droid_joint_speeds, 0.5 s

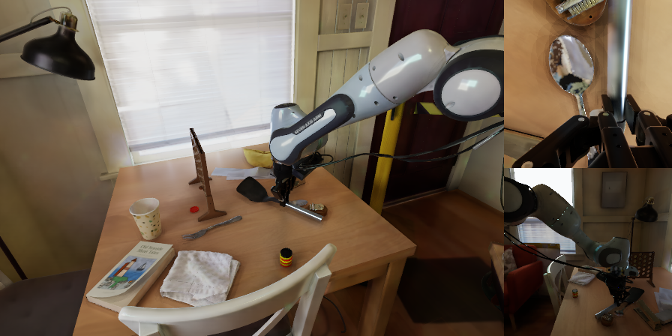R joints -12 53 -7 -79 7 132 -10, 698 -218 28, 0 0 -100, 18 98 0, 18. Camera 422 516 584, 42 -78 -47, -89 -45 -6

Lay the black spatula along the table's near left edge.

[0.00, -0.35, 0.05, -0.34, -0.09, -0.01, -0.29, 1.00]
